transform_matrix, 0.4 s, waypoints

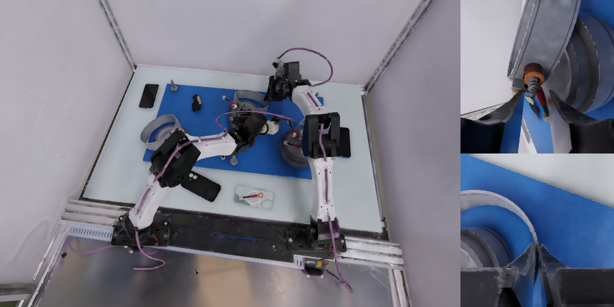R 602 -156 59, 58 44 -69, 29 -90 -33, 5. L 476 -51 99, 91 -13 -40, -42 -16 -89, 28. Camera -149 -25 937, 47 3 -88, 3 -100 -1
right matrix: 0.764 0.288 0.577 0.602 0.006 -0.898 0.440 -0.156 0.645 -0.333 -0.688 0.059; gripper: 0.005
left matrix: -0.053 -0.417 0.907 0.476 -0.978 -0.161 -0.131 -0.051 0.200 -0.895 -0.399 0.099; gripper: 0.028

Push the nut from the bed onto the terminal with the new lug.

right matrix: 0.763 0.293 0.576 0.601 0.013 -0.898 0.440 -0.152 0.647 -0.328 -0.688 0.060; gripper: 0.000
left matrix: 0.237 -0.567 0.789 0.431 -0.851 -0.513 -0.113 -0.027 0.469 -0.644 -0.604 0.102
